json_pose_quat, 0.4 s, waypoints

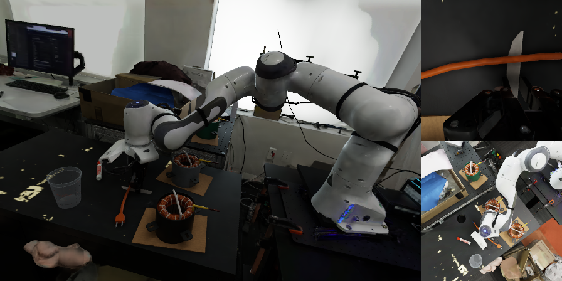R 687 -17 13, 0 -1 -100, 9 -100 1, 22. Camera 406 577 572, 6 -90 -44, -98 -14 16
{"arm": {"position": [0.687, -0.017, 0.013], "rotation": [0.005, 0.999, 0.047, -0.001], "gripper": 0.022}}

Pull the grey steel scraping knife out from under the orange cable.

{"arm": {"position": [0.687, -0.017, 0.007], "rotation": [0.001, 0.999, 0.050, -0.003], "gripper": 0.000}}
